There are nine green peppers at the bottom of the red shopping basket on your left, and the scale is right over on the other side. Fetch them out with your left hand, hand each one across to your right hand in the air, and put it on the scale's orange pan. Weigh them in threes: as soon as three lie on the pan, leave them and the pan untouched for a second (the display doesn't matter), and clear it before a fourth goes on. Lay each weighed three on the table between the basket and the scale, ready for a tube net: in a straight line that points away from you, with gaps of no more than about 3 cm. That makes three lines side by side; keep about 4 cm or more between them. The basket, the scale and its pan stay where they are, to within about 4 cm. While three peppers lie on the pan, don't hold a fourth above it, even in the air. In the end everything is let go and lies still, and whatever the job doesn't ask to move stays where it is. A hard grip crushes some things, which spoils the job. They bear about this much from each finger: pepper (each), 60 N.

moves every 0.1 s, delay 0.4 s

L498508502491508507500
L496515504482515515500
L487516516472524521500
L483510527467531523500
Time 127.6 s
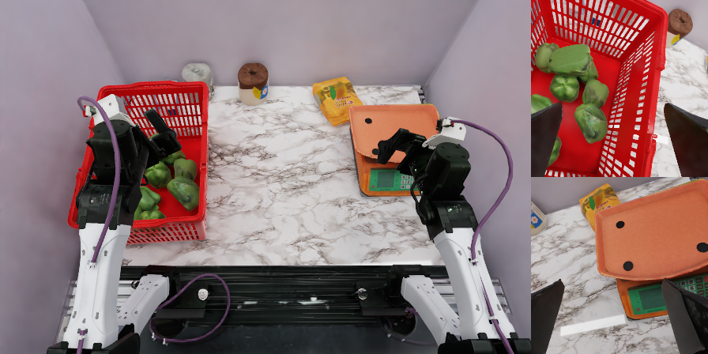C561 R584673367503527596597524490104 L432657358486538591591468528104

L480501533473527518500
L482497530481521512500
L494494511491515506500
L501487501498511503500
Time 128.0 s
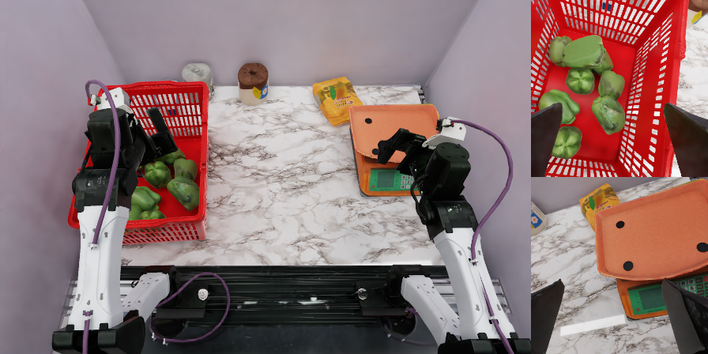C561 R584673367503527596597524490104 L427661361488553584596483524104

L506489495501508501500
L505489497502506500500
L504489499502504500500
L504488499503503500500
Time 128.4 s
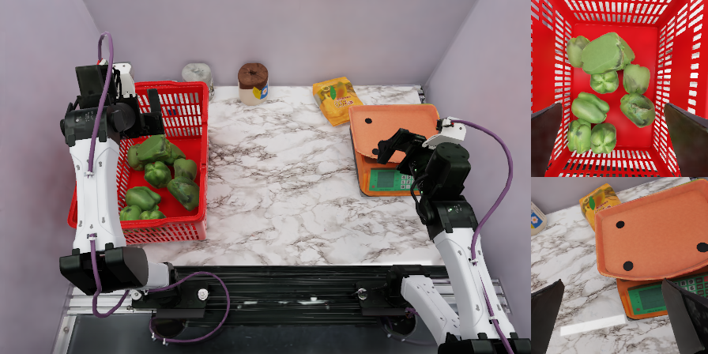C561 R584673367503527596597524490104 L420663372493570571599498511104

L504489500503502500500
L503494500
L501497500
L500497500
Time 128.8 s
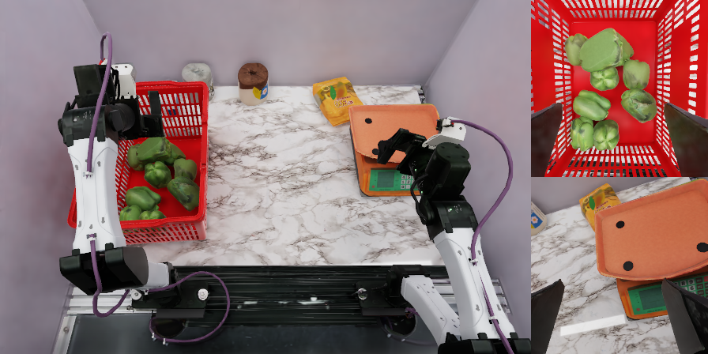C561 R584673367503527596597524490104 L420663371496571571600499507104

L500497500
hold
hold
hold
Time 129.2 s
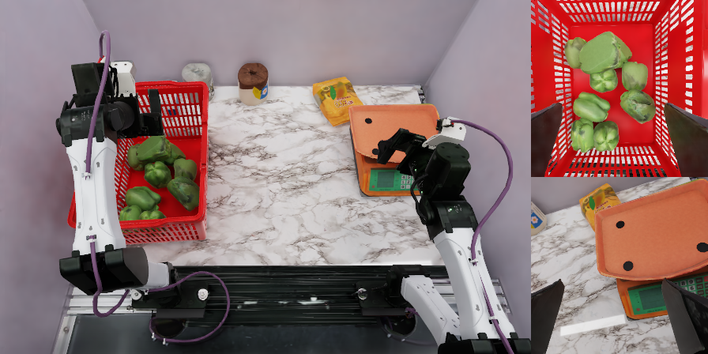C561 R584673367503527596597524490104 L421661371497570572600499506104

hold
L500504504502508502500
L499507509505516504500
L494522515507528507500
L487537520508536509500
L481555524509543510500
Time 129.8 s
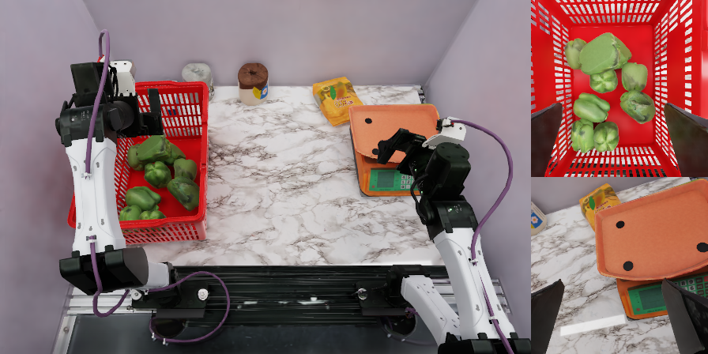C561 R584673367503527596597524490104 L421661371497569572600499505104

L478564527511547510500
L478573530512545507500
L480578531511542504500
L491569525507530500500
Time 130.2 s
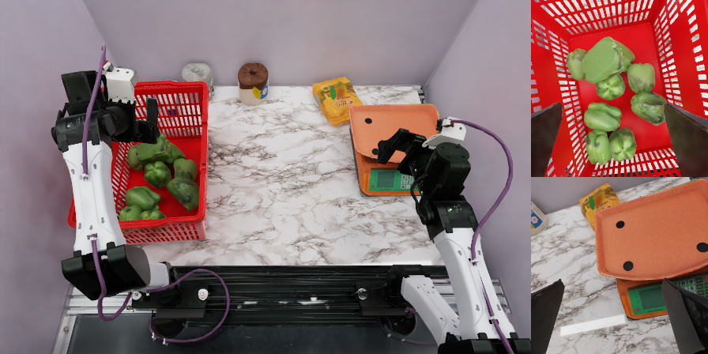C561 R584673367503527596597524490104 L417667373509567574599504485104

L500558518503519498500
L508535510502511498500
L508524504500506498500
L507518502499503497500
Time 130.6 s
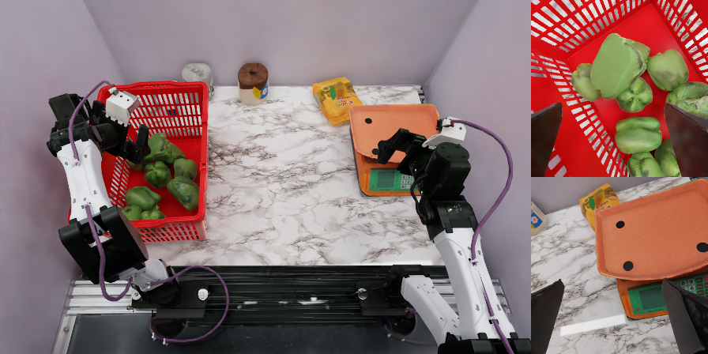C561 R584673367503527596597524490104 L407689379531565570587510452104

L507516500498503497500
L507517500498502497500
L507517499497502497500
L507516499497502497500
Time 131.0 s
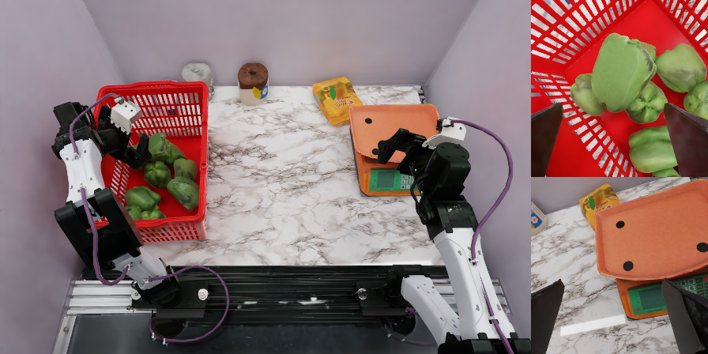C561 R584673367503527596597524490104 L406696382538563568582512444104

L506510499498502497500
L504503499
L503499499
L502498500
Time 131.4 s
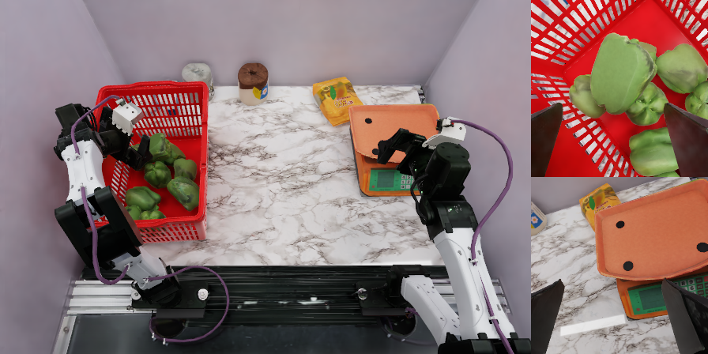C561 R584673367503527596597524490104 L406698382538563568581512443104

hold
hold
hold
L500507506501503506500
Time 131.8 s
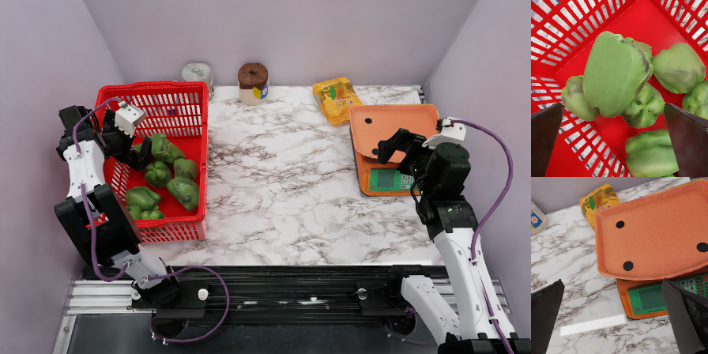C561 R584673367503527596597524490104 L407700382541563566581509442104

L500515513502507512500
L502528520502507511500
L501541523501503509500
L498543519499500505500
L497538516499498504500
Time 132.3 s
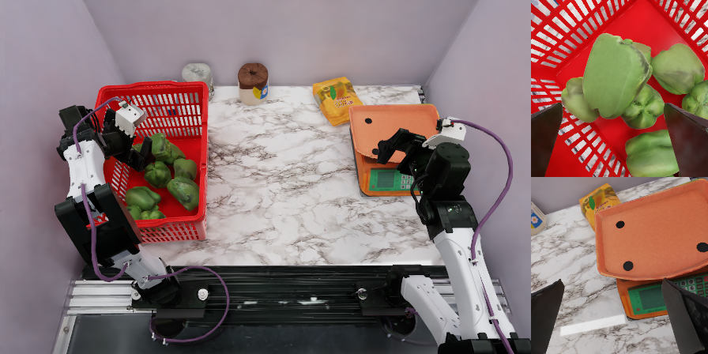C561 R584673367503527596597524490104 L408700383542562566579511440104

L495525514500497504500
L495519511500496504500
L495516507499496503500
L495515505498496502500
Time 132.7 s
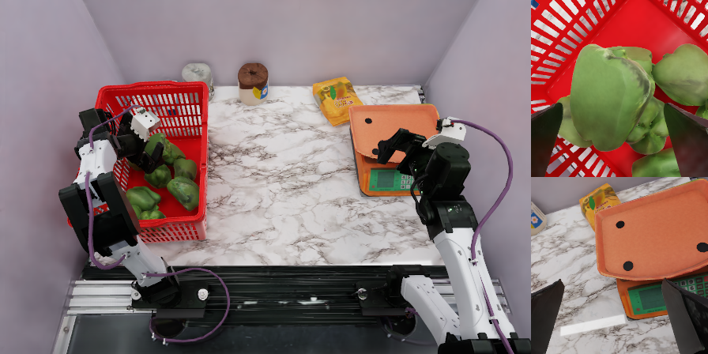C561 R584673367503527596597524490104 L412712388544564563574514434104

L494512503498496502500
L494509502497496502500
L494506501498496502500
L494505500498496502500
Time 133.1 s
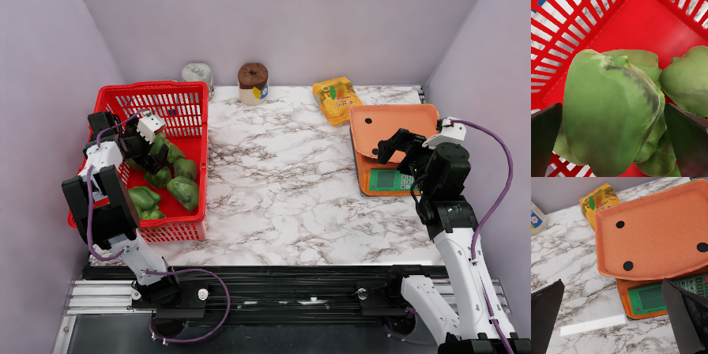C561 R584673367503527596597524490104 L413717391544564563573516433104

L494504500498496502500
L494505500497496501500
L495504499498497501500
L497503500498497501500
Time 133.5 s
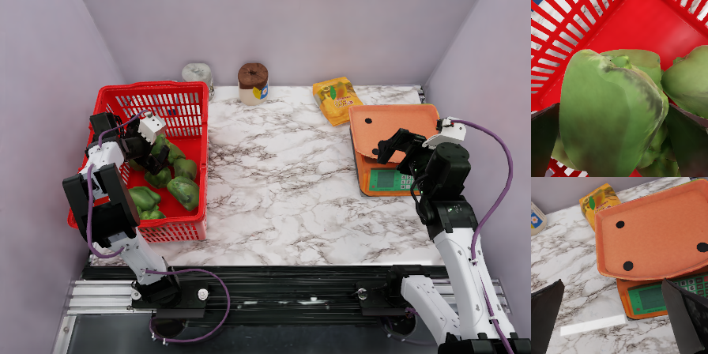C561 R584673367503527596597524490104 L413719391544564563573516433104

L498501500
hold
hold
hold
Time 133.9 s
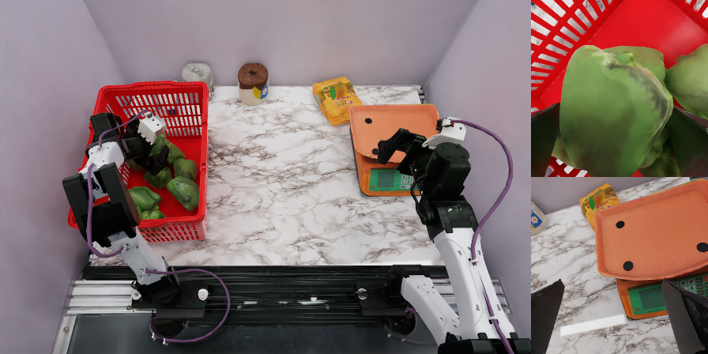C561 R584673367503527596597524490104 L412720391542566563574515435104

hold
R495500498500497501500 L500499500501501500460
R490499497500493502500 L500499500501501500460
R483499494501489503500 L498499500501501501460
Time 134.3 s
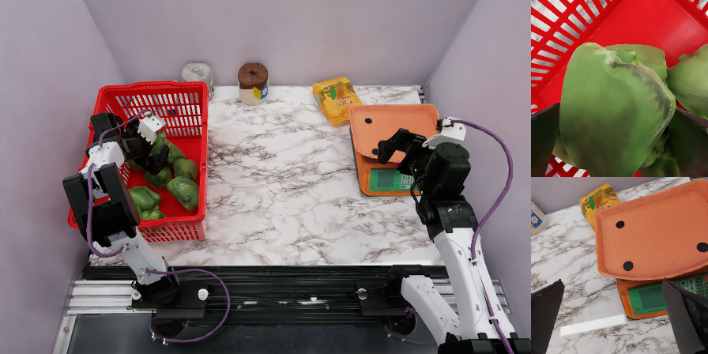C561 R584673367503527596597524490104 L411720391540567563575515436104

R479499491501486503500 L497502497499500501460
R474497487502482504500 L499496492497500500460
R470496485502480505500 L501490487495501499460
R467496483502477506500 L505473482496503499490
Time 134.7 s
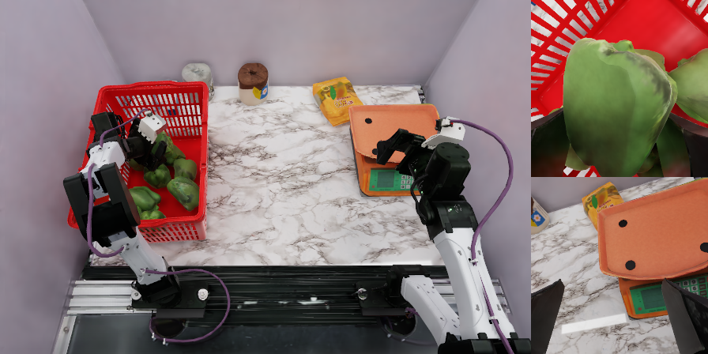C561 R583674367500527596597525493104 L412720392541565563575515436076

R464496482502475506500 L510456478496504498490
R463496481502474506500 L521433474502511498490
R462495480502474506500 L531413475509517498490
R462494479503474506500 L540400477516524497490
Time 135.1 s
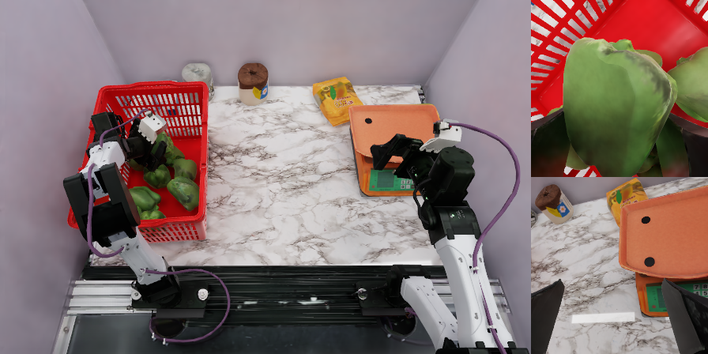C561 R576672364485524596595529508104 L412720391542566562575514435075

R463493479503474507500 L547397476519528495490
R464492480504475507500 L554401475520530495490
R465488480506475507500 L560408473520531495490
R465486481507475507500 L567414473522532496490
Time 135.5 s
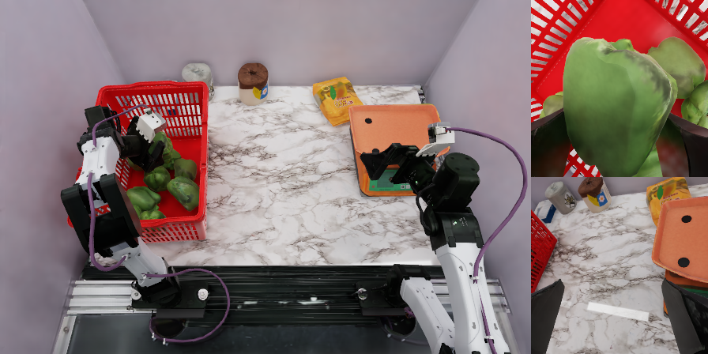C561 R567669359462519591589534530104 L415707384545569557569513429075

R465486481507474507500 L571417474524532497490
R463486481507474507500 L577424475526530499490
R462488482507473506500 L580429476529529500490
R463489483506473506500 L586438477531528500490
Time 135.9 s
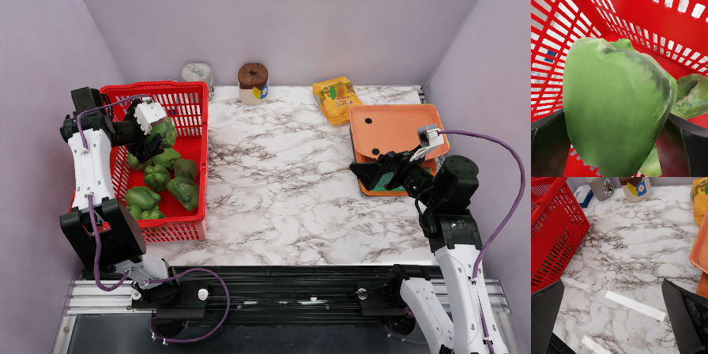C561 R559668354445516582580538547104 L424685379555562556553525419074

R465489484506473505500 L587445479534527499490
R465490486506475505500 L588461479535526497490
R465491486505476504500 L586472481535525496490
R466493489505479504500 L583480483537523494490
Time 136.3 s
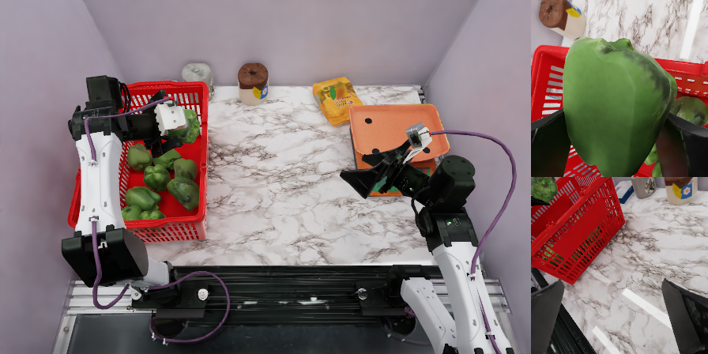C561 R548665349425507565562539568104 L447666373569554548524546414074

R468494493504482503500 L581480485539522492490
R471494497503487502500 L579485483538521489490
R474494499503491502500 L577486482536520487490
R480492499503494501500 L563490483528517488490
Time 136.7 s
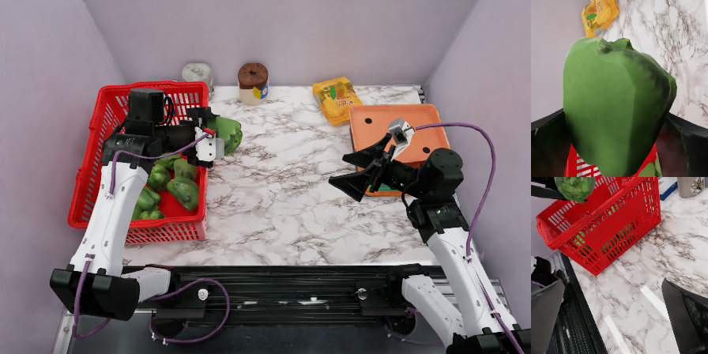C561 R538664346411502546542540581104 L475661363582542537498568427074

R485488500504497502500 L550493484521514490490
R491486501504499502500 L530486494516508491490
R495486503504501502500 L516482500512504493490
R497487504504501501500 L508477504510502493490
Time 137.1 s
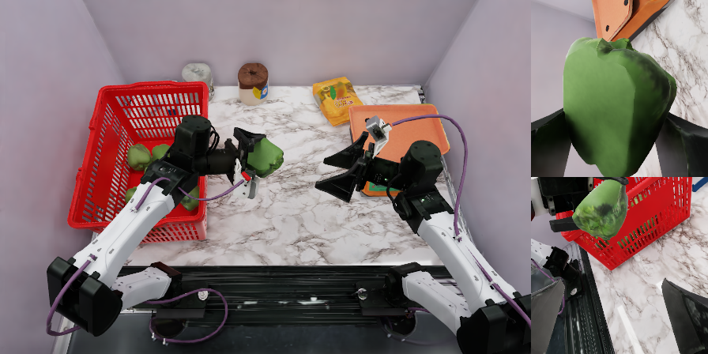C561 R529667345405502532529543585104 L499670355592533523484583446074

R498487503504501501500 L506475503509501493490
R498487503504501501500 L505477502508501494490
R498488502503501501500 L505479502507501494490
R498490502503501501500 L504481501506501495490
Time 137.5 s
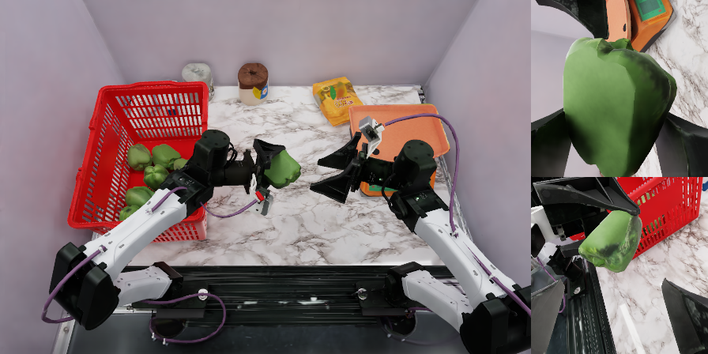C561 R527667345404502529527543586104 L508673352594528518482588455074

R499494502 L503485500504501496490
R500498501 L503489499503501498490
L502492498
L501494498
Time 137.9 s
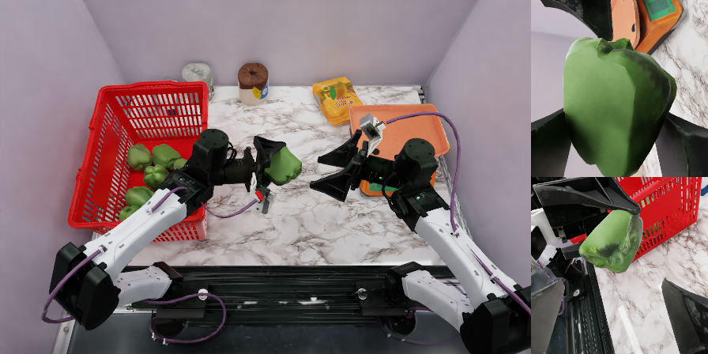C561 R526664345404500529527541587104 L509671353595525519485590459074

L500494499
L499494500
L500495500
L500496500
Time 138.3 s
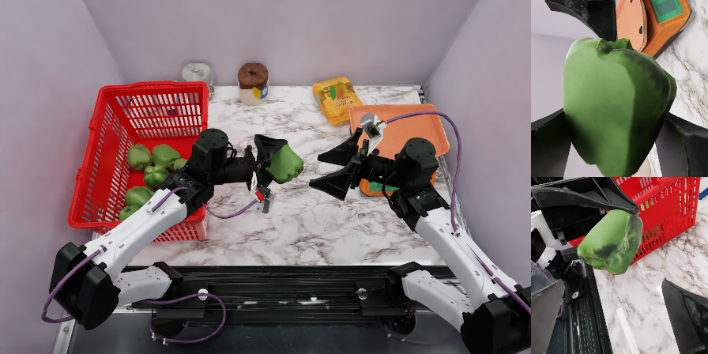C561 R526664345405500530527540587104 L509669353595523519486591462074

L499498499
hold
hold
hold
R495494504505504500500
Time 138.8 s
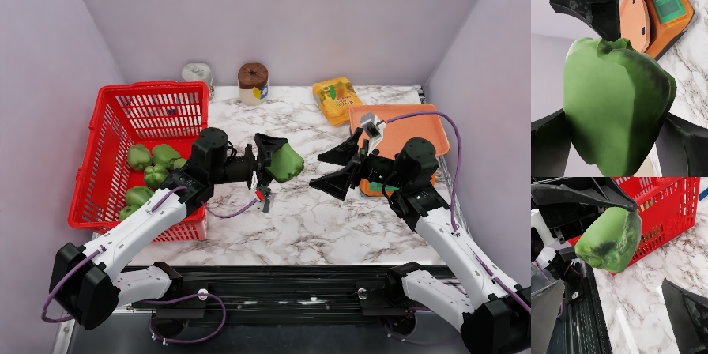C561 R526663345405500530527540587104 L510667353596522519487592463074

R490489507510509500500
R473489511510508501500
R461490516509507501500
R458493520506505501500
R461496522504504500500
R471503519503504500500
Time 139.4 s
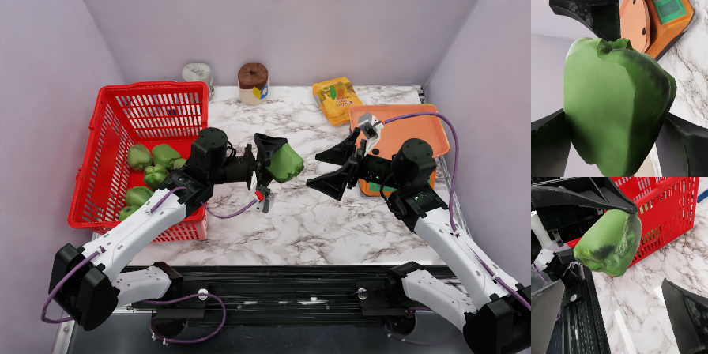C561 R523663345405499532529538588104 L509667352596522519487592463074

R478503511504504501500
R483505504505502501500
R485511501503501500500
R492511502
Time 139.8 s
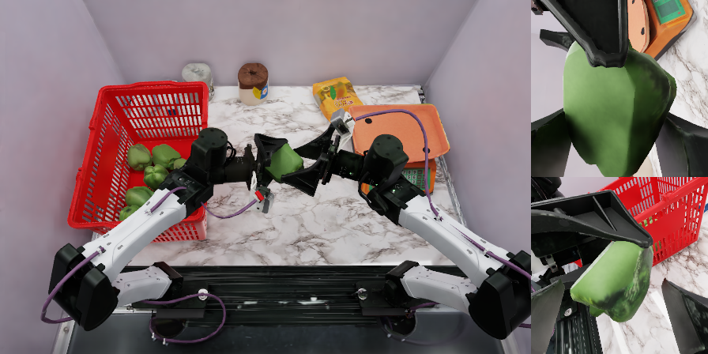C561 R509663348405499532529536589104 L509667352596522519486592462074

R496510502
R500508502
R501508501
R501509500
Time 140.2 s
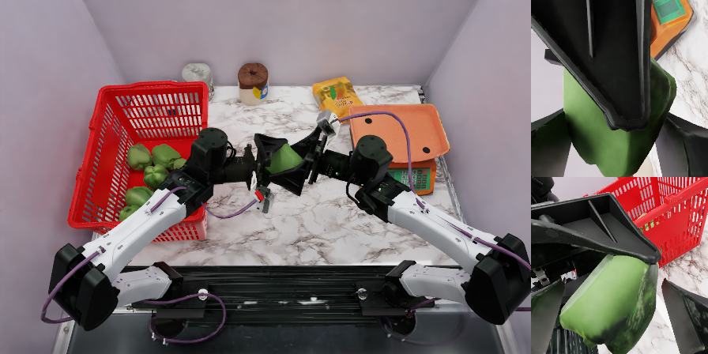C561 R503664349405498532529535589104 L509667352596522519486592462074

R501509500
R500509500
R500507499
R500504499
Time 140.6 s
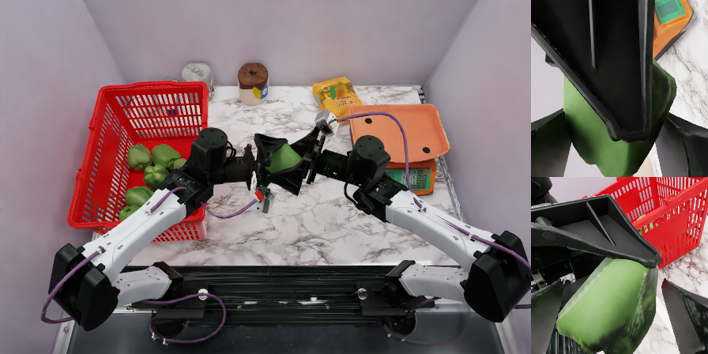C561 R503664350406497533530535589104 L509667352596522519486592462074

R500502499
hold
hold
hold
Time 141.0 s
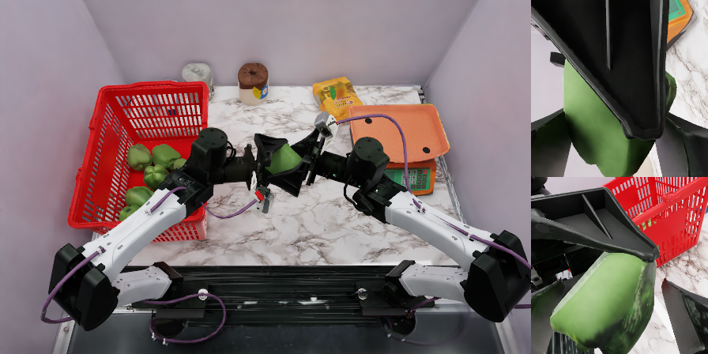C561 R503666350406498533531534589104 L509667352596522519486592462074

R500500500500500500460
R500500500500500500460
R500500501500500500460
R502502503499501500460 L502500498
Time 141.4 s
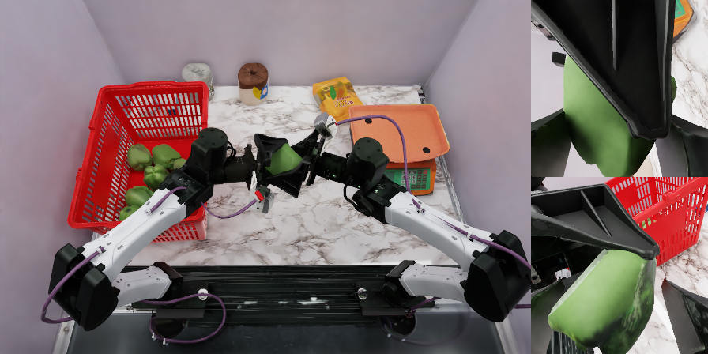C561 R503667350406498533531534589104 L509667352596522519486592462074

R502502503499501500460 L502500498
R501502502499501500460 L502500498
R501502502 L501500498
R501502502 L502500498
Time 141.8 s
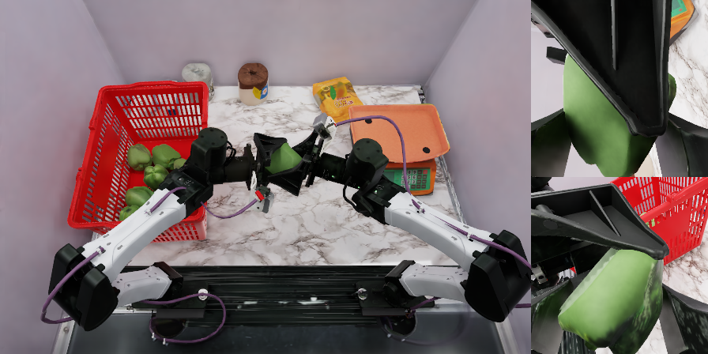C561 R502666349405498532529533590085 L509667353595522520486592463074

R501501502 L502500498
R501502502 L501500498
R501502502 L501500499499502499526
R501501502 L501500499499502499526
R501501502 L501500499499502499525
R499496499 L499503502
R499493497 L498504504498498501500
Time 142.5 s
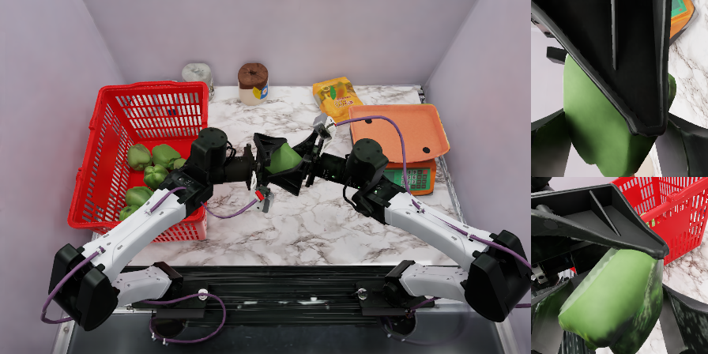C561 R502666349405497532529533590084 L509667353595522521486592463074

R499493497 L498504504498498501500
R499493498 L498504504499498501500
R499493498 L490506499496498502500
R500493499 L482508495493499503500
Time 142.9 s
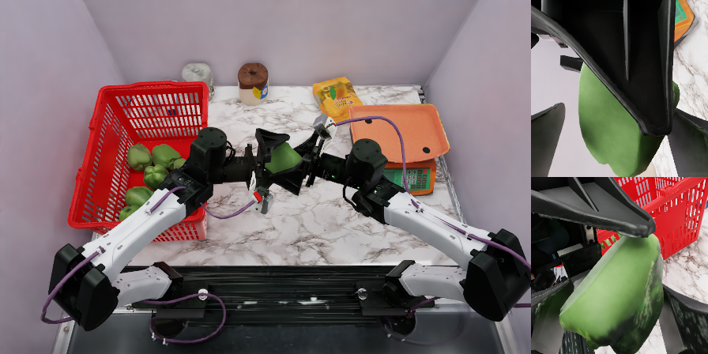C561 R503668350406499534531535588083 L510666352596521517487592464099

R507496496502498500490 L463506492484493502500
R515497494502497500490 L445504490475486501500
R533500498502498499490 L436501491462473496500
R549505502503500497490 L435503493451464492500
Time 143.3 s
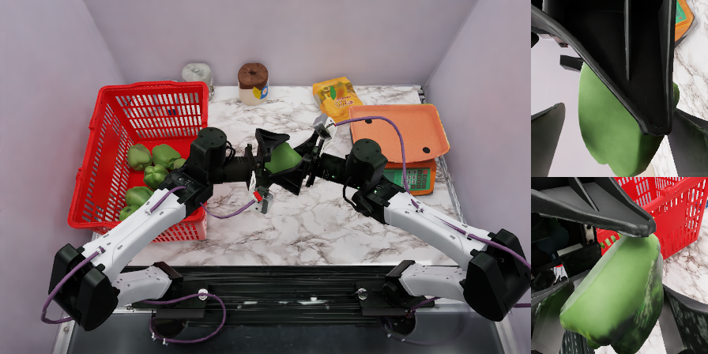C561 R503669350406500534531535588083 L509666352596521517487592463099

R563512513503505495490 L444506495444459487505
R569516521503508493490 L449509499441456483505
R570518529503510491490 L450516499440457481500
R569520534503511490490 L447521497441458480500
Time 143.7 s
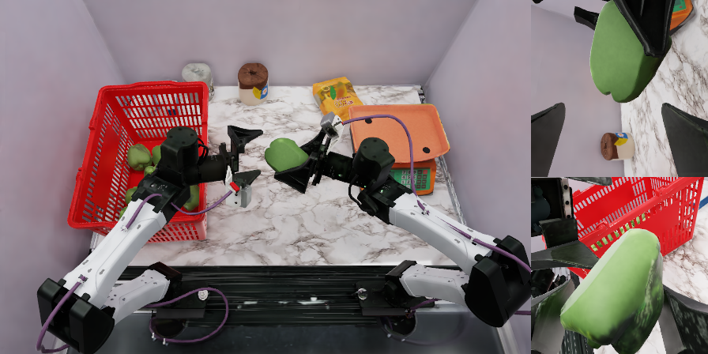C561 R509668351407499536533534588083 L494661350594520529499584446099

R567520535503512489490 L443524495443459479500
R566517538503512489490 L441526492446462479500
R566512541504512489490 L438528491449462478500
R567505543506513489490 L438530489451464477500
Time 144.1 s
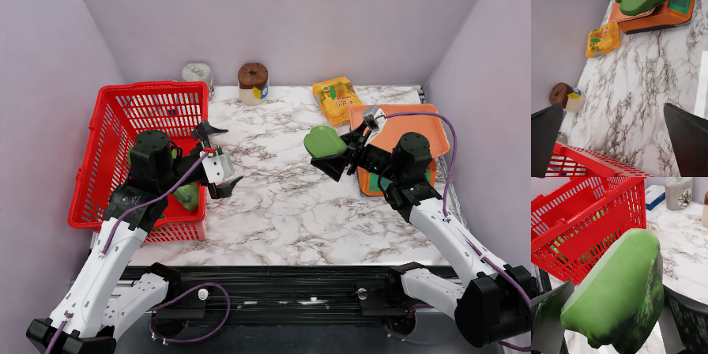C561 R534669363414502552550529582082 L479658349583522551536548420103

R568503543507513488490 L439535490452463475500
R568503543507513488490 L441538490452461475500
R570504544507513487490 L447546492452457474500
R571505546507514487490 L452550492453453475500
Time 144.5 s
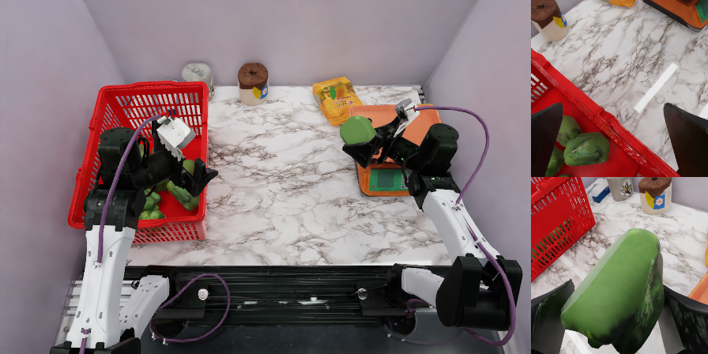C561 R558676377428510568568524569082 L459661350563533570574501433103

R572507547507516486490 L462557493454449479500
R574507548508518486490 L468560493454445484500
R573510549509520485490 L482569494455445488500
R572512550510521485490 L492579494454446490500
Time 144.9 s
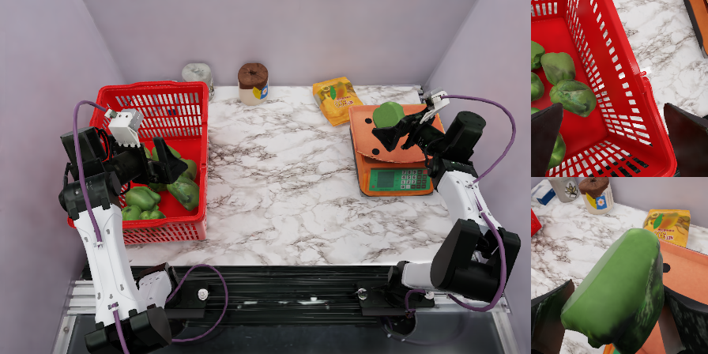C561 R581679391443514581582514555082 L438670351542550576589460478103

R560522544510518486490 L501585494457451494500
R548529539510514488490 L502584497460456499500
R528531526508508491490 L502574496469469502500
R514529517507503494490 L501563494477481504500
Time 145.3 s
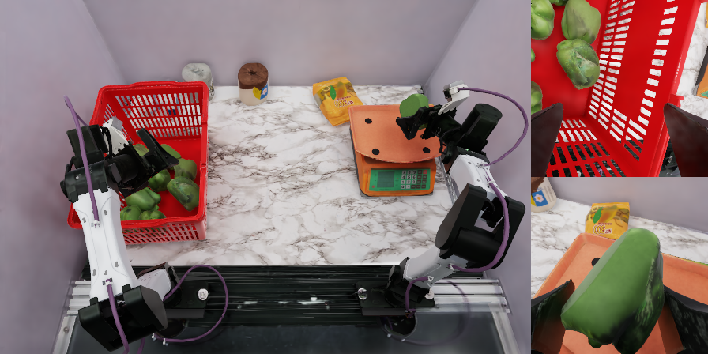C561 R604686405462519590592504538082 L432683352520572566576446535103

R505520509507500495490 L496541492486489505500
R500518504506499496490 L494525492492494506500
R498517501504498497490 L494515492494497506500
R498515500502498498490 L494514489494499505500
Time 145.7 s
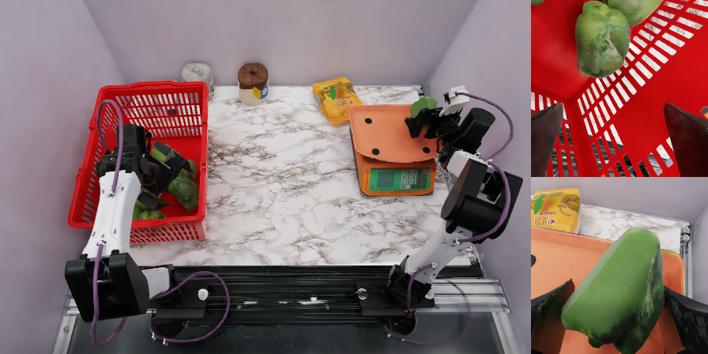C561 R617700415476521595597498525082 L437705352509591540554462575103

R498511499 L495514487494500505500
R497511498 L495514487493500505500
R497511498 L496513488494500504500
R497512497 L497509491495501503500
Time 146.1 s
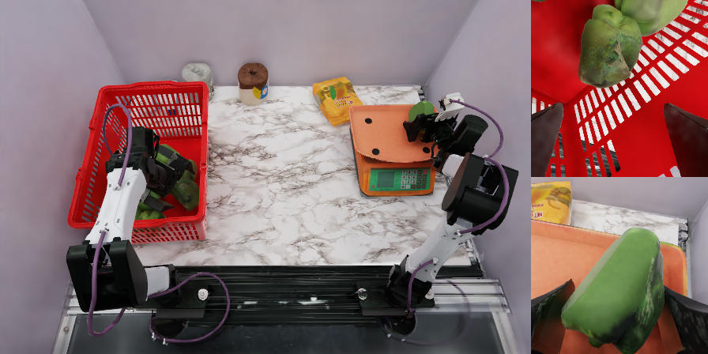C561 R618706417477518596597495524082 L437709354506593537549465580103

R497511497 L498506492496501502500
R496511497 L499503494
R497511497 L500502496
R497511497497499501490 L501501497
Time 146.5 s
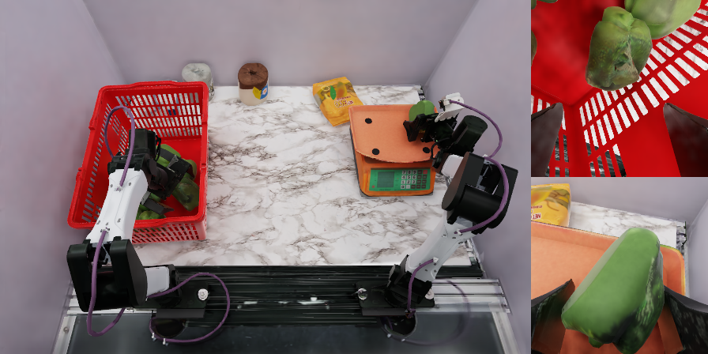C561 R618706417477517596597494524081 L436712352503594534549469581103

R498511497497500501490
R498511498496500502490
R499510498496500502490
R499510498496500502490
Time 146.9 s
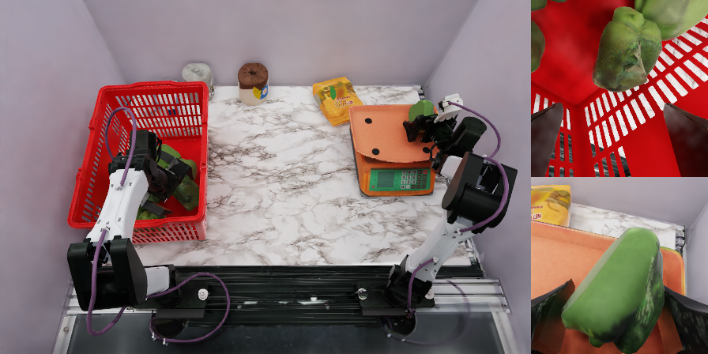C561 R618706417477515596597492525081 L436713351502595532550472582103

R499510498496500502490
R499510498496500502490
R500510498496500502490
R499509498496500502514 L503505515509498497500
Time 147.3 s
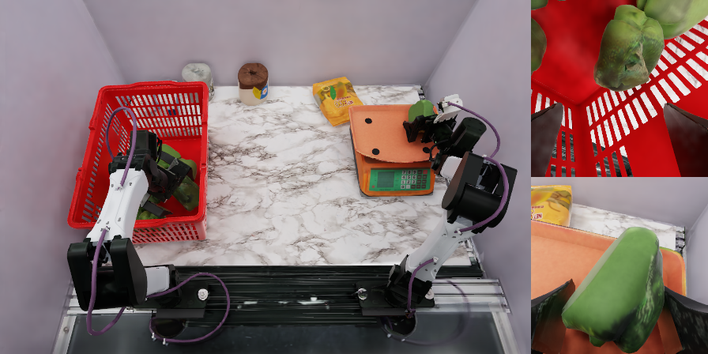C561 R617706417476514596596491525081 L436713350502595531550472582103

R499509498496500502512 L505511530518496495500
R499509498496500502521 L507526535518496495500
R500499500500500501511 L509531540518496496500
R499494493498500502508 L508528537514498497500
R500490486497500503500 L507527532509498497500
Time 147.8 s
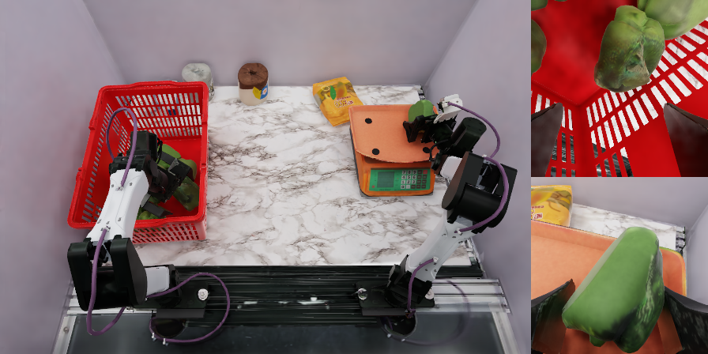C561 R617707417476516596596492525086 L436715350502595532550472582103

R501475471496500504500 L505519526508498498500
R504459458496501504500 L504513523507498498500
R509445459501502502500 L504509517506498498500
R510433468507502498500 L503508512503498498500
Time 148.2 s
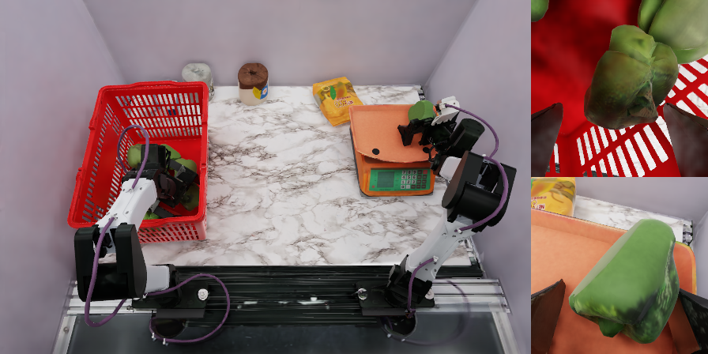C561 R616709416474518595596492528101 L438728355504593537549466580103

R503443484509499497500 L502504509502498498500
R498462492508498497500 L502501507502498499500
R495475498506497498500 L501499507503498499500
R496477501507498497500 L501499507503498499500
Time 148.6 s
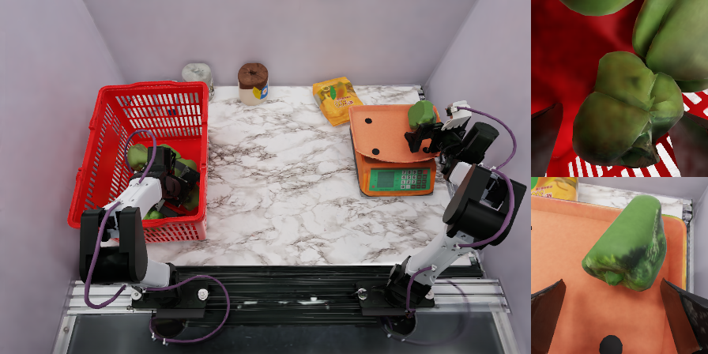C561 R620703405477524594597499524101 L439734358504592539549464579103

R497475502508498497500 L501499507503498499500
R498473502508498496500 L501499507503498499500
R498474502508498496500 L501499507503498499500
R499476502508498496500 L501499507503498499500
